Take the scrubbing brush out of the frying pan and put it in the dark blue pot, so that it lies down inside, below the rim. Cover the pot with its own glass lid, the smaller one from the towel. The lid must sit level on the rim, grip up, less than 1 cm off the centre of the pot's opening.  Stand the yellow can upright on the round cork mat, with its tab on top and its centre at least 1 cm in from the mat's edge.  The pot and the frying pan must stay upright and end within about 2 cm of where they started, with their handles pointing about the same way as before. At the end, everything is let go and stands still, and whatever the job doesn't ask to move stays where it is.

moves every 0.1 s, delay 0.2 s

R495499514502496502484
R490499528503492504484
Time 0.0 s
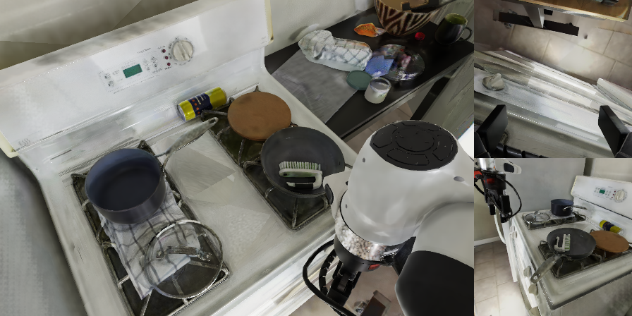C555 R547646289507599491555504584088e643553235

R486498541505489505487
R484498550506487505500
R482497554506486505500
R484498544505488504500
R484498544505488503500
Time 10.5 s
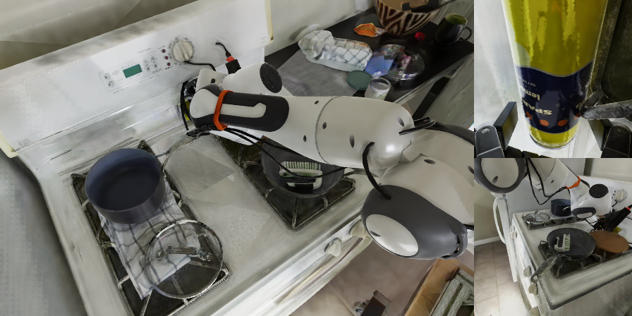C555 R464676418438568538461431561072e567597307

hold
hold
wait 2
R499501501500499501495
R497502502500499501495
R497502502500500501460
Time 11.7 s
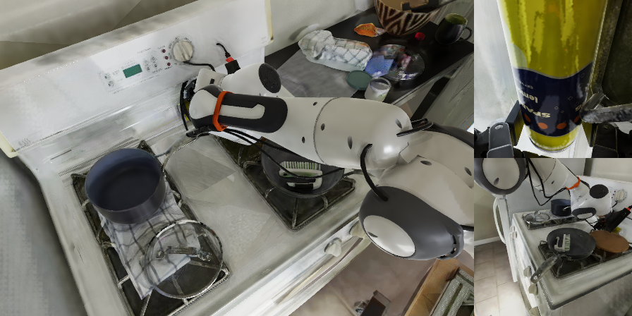C555 R464676419438569538461431561058e567598307

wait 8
R500497500502500502490
R500493501504500503490
R501488501507500505490
R503484500509500505490
R505479498510500506490
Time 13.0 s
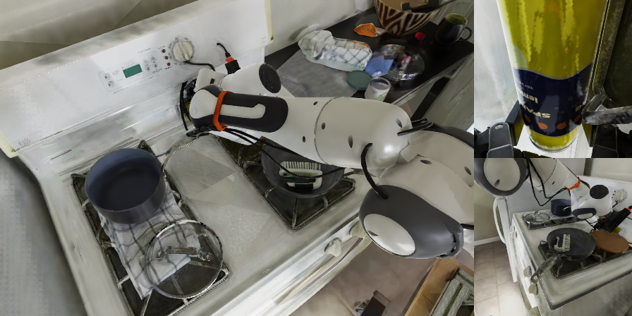C555 R463676419437568538462430561058e568598308

R507473495510500505490
R510468492509500504490
R513465488508500503490
R519461482505500500490
R524458478502499498490
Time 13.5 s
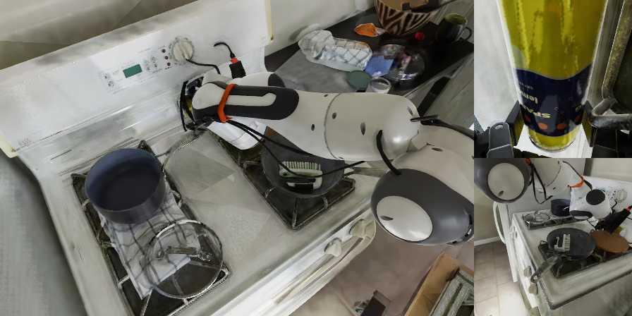C555 R464673421433560544467423555058e571597311

R530452472497499494490e522438472
R535448467492499492490e521432461
R542443464486499488490
R549439463482501486490
R541451469486502490490
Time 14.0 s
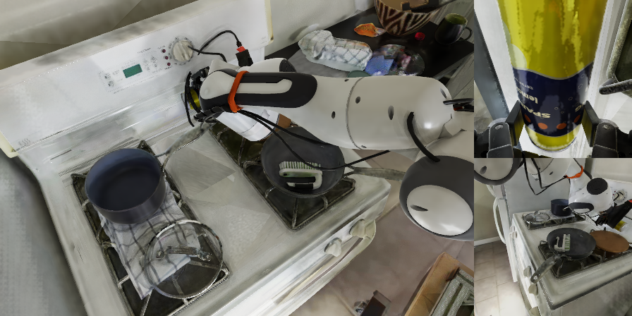C555 R469662417434563541464426556058e577587308

R539453471486503490490
R538458471484502489490
R533464474484501489490
R527465478485501491490
R515470485491501495490
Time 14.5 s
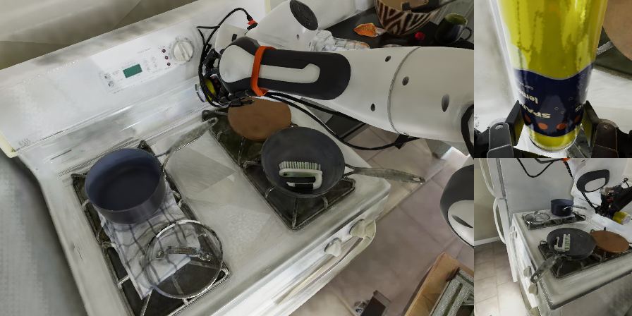C555 R482648410445580526454446570058e581573298

R506478489496501498490
R499483492
R496486492
R496486493
R497485494
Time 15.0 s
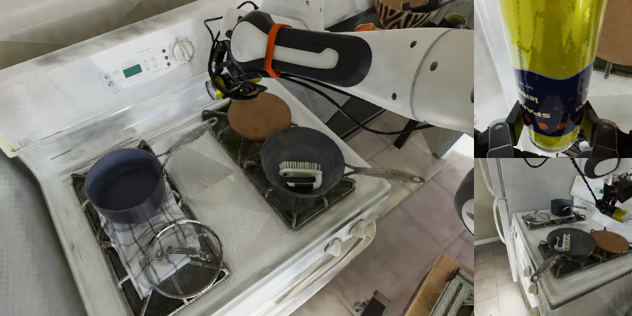C555 R489643407451586517452457576058e583570296

R498486495
R500488496
R501492497
R502498497
R502502497
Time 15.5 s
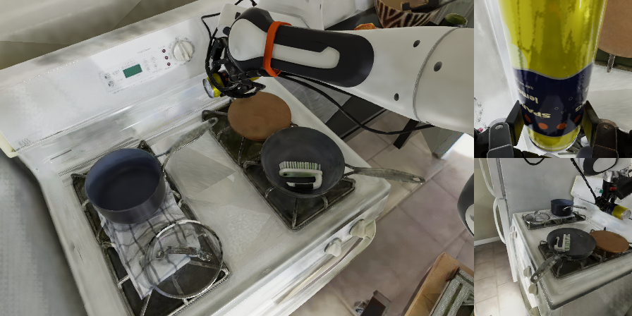C555 R487640406451585518452456576058e583569295

R502504497
R501503498
hold
hold
hold
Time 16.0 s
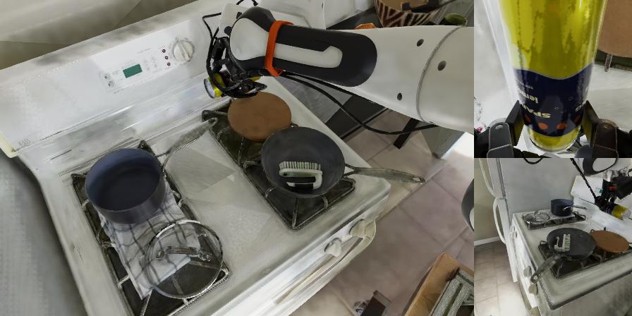C555 R488640405451585518452457576058e584569295

hold
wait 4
R498490491499501500490
R498480483497501500490
R497469465495503499490
R498461450494505497490
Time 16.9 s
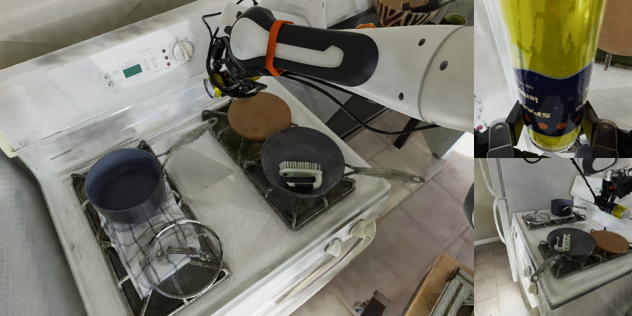C555 R488639405451585518452457576058e584568294

R499467444494505496490
R501477443495505496490
R503487447496505496490
R504498451497505496490
R503503453498505496490
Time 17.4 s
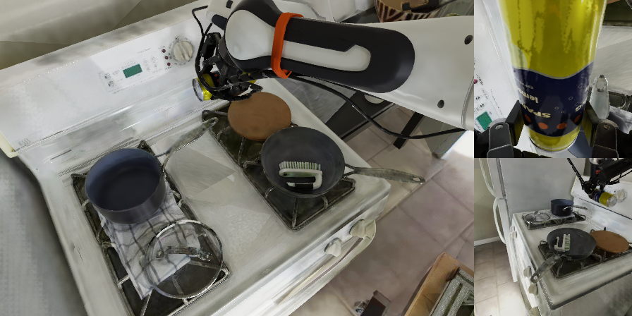C555 R483626387451586514455462581058e588561285

R501504454499505496490
R498505455500505497490
R496506455500505498490
R495507456500505499490
R495510456500505499490
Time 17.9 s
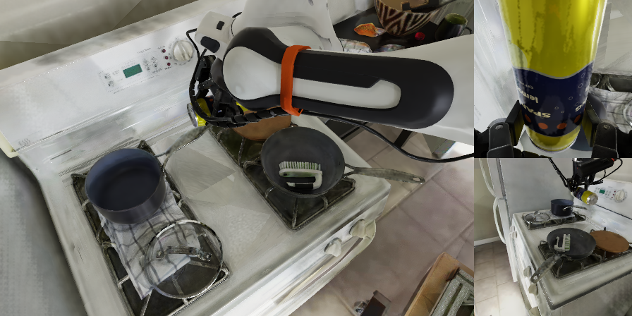C555 R482627368454588511458468585058e593555276

R495512457500505498490
R495513458501505498490
R495518461500505498490
R495523464499505498490
R495526468498505498490
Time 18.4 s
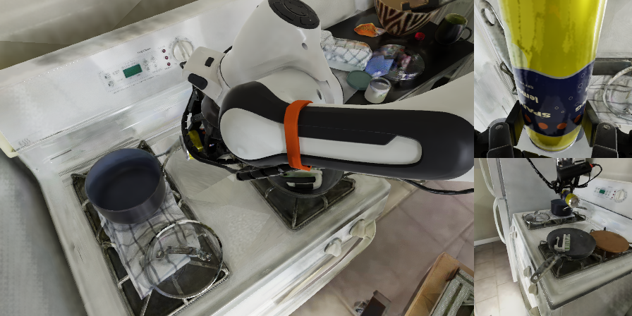C555 R479632350456589510462472588058e597553270

R498533481497506497490
R500538493496506496490
R500542502495506496490
R498545512495506496490
R497546519495506496490
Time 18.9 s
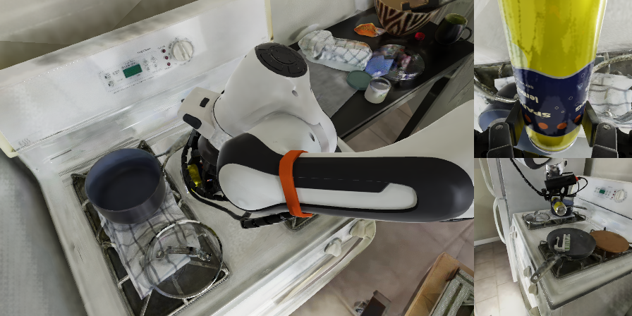C555 R479645338460592505466480592058e597552269

R497547524494506497490
R495545525495505498490
R492540523497503499490
R489535521
R488528517499500500490
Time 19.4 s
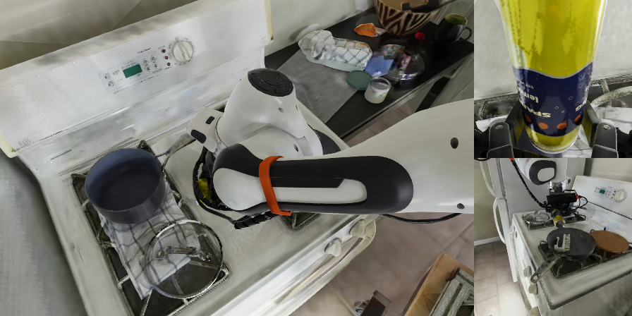C555 R483664342466594500473491596058e590556273

R487522515
R487517513
R487514512
R488512511
R488511510
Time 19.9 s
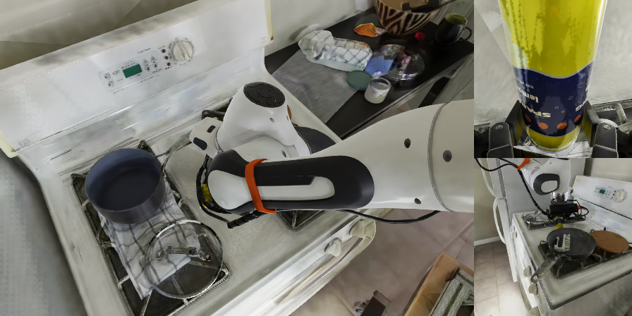C555 R483672344468595498474493596058e585559277

R489510509
R489510509
R489510509
R489508509
R490505509
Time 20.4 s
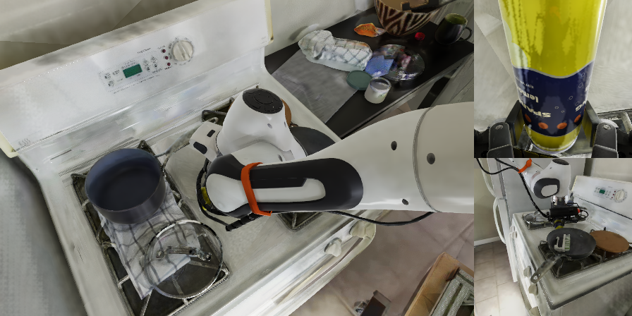C555 R483676344468595498474493596058e583560278

R490505509
R490505509
R490505509
R490505509
R491505508
R494505506
R497505503
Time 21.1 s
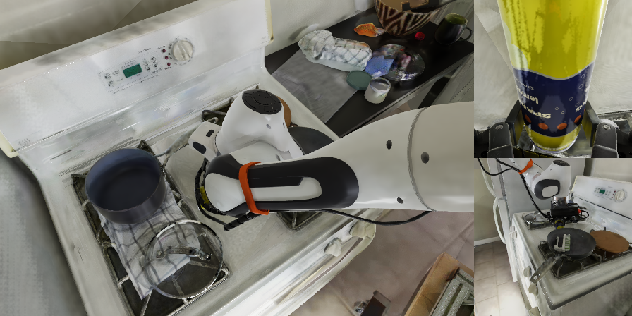C555 R481676345467594499473492596058e582561278

R499505501
R500505500
R500505500
R501505499
R501505499500500499515
R501505499500500499515
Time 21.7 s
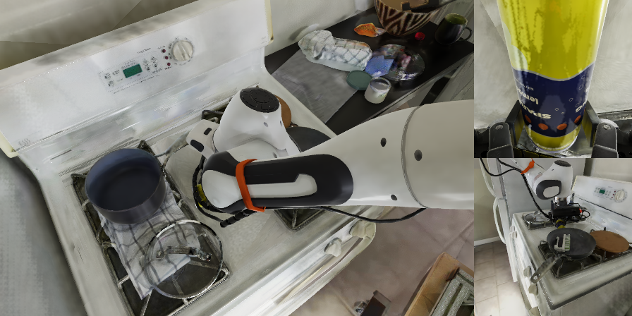C555 R480676346466594499473491596058e581562279

R501505499500500499515
R501504500500500499509
R500499500
R500495500
R500493500
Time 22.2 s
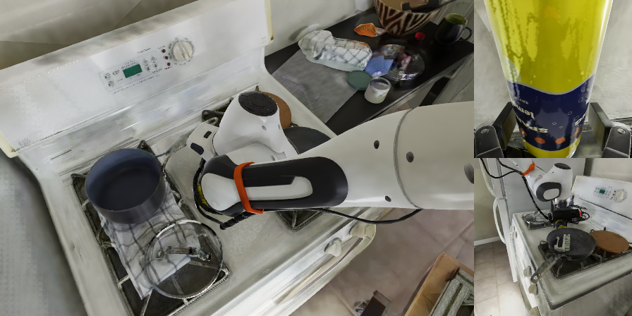C555 R480679346467594499473492596072e580563280

R501495499
R502496498
R503497497
R503498497
R503498497
